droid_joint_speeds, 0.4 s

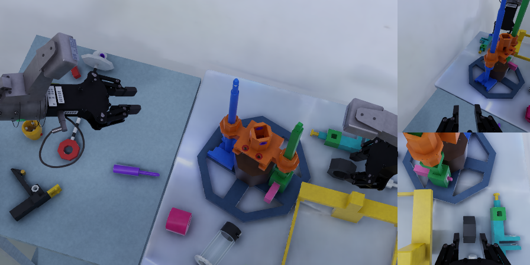R joints 94 34 -125 -56 56 0 59, 537 -171 46, 1 50 -87, 100 -2 0, 32. L joints -82 72 104 -93 -70 -2 -34, 505 205 140, 46 -78 -42, -86 -50 0, 24. Camera 104 -29 1031, 39 12 -91, 29 -96 0

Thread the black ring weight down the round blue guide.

[-0.01, -0.01, 0.00, 0.01, 0.00, -0.01, 0.01, 0.59, 0.00, 0.00, 0.00, 0.00, 0.00, 0.00, 0.00, 0.65]
